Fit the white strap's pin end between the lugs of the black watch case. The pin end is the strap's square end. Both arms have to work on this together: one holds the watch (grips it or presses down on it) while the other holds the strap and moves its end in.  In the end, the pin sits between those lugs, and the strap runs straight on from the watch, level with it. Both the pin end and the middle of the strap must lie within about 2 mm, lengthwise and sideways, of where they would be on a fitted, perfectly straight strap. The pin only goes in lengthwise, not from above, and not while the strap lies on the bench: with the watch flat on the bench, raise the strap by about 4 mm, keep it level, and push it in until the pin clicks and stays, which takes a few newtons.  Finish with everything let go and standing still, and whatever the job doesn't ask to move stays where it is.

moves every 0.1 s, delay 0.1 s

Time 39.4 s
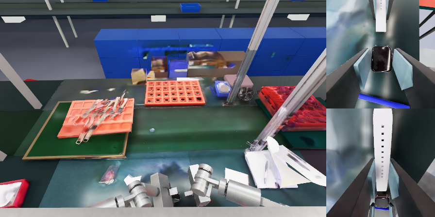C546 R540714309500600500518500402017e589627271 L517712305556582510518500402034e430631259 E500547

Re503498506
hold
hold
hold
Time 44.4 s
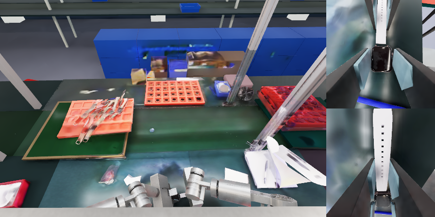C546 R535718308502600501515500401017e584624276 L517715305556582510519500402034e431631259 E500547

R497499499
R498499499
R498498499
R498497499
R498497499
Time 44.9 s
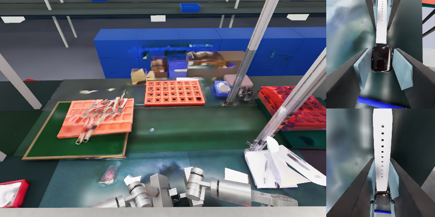C546 R535717308502600501516500401017e584624276 L517715305556582510519499402034e431631259 E500547

R497499498
R497500499
R496500499
R497500499e500497505
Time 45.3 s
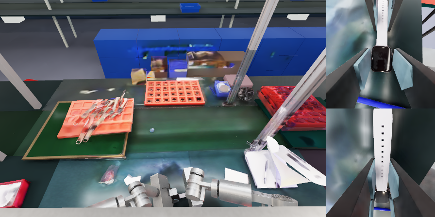C546 R534717307501600501515501401017e584624276 L517714305556582510518500402034e431631259 E500547

R498499500e501497505
hold
R498500500
R498500499
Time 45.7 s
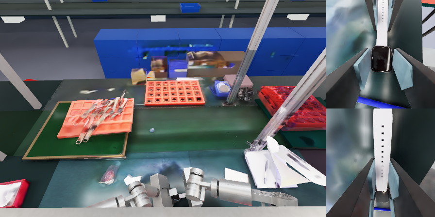C546 R534717307502600501515501401017e584623277 L517715305556582510518500402034e431631259 E500547

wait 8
R501500501
R503500501 L500501501
R501500500500500500522 L500501500500500500522
R500500500500500500521 L500500500500499500522
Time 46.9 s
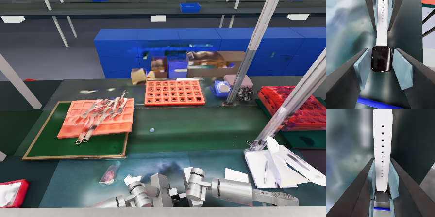C546 R534717307501600501516501401027e585623277 L517714305556582510518500402045e431631260 E500547

R500500500500500500511 L500500500500500500511
hold
hold
hold
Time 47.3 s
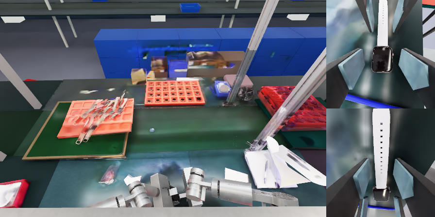C546 R533717307500600501516501401037e585623277 L517714305556582510518500402056e431631259 E500547

R501495500 L499495500
R503490500 L497490500
R505488502 L497488499
R505487502 L496489498
R504487501 L497488499
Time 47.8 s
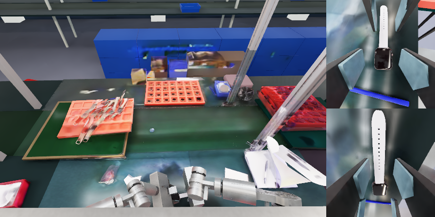C546 R534712307500600500516500401037e588623278 L516709305556582511518500402056e429632258 E500547

R504487501 L496488499
R504487502 L497489499
R505487502 L497489499
R505487501 L497488499
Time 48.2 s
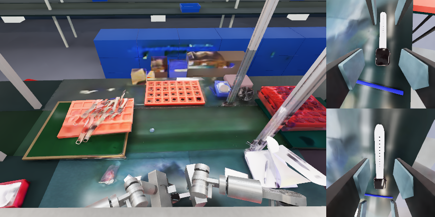C546 R536706307500600500516500401037e591623279 L515704305556582511518500402056e426633257 E500547

R504487501 L496488499
R504487502 L496488499
R504488502 L497489499
R504489501 L497490500
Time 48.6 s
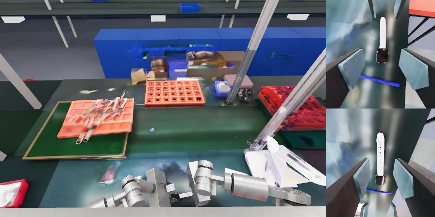C546 R538701308500600500516500401037e594623280 L513699305556582511518500402056e425634256 E500547

R503489501 L497490500
R502493501 L498494499
R501498501
hold
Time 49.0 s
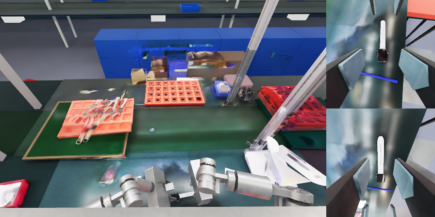C546 R539698308500600500516500401038e596622280 L512696305556582511518500402056e424634255 E500547

hold
hold
hold
hold
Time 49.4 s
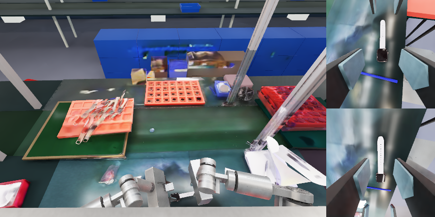C546 R539698308500600500516500401038e596622280 L512696305556582511518500402056e424634255 E500547

hold
hold
hold
hold
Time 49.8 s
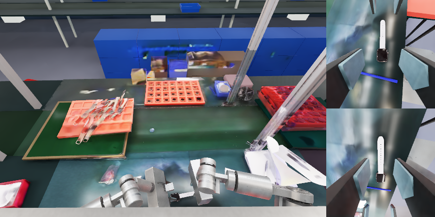C546 R539698308500600500516500401038e596622280 L512696305556582511518500402056e424634255 E500547

hold
hold
hold
hold
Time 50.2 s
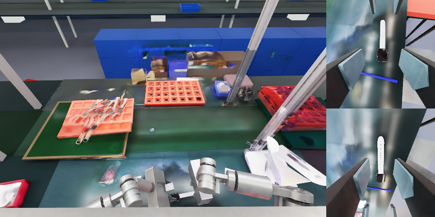C546 R539698308500600500516500401038e596622280 L512697305556582511518500402056e424634255 E500547

done
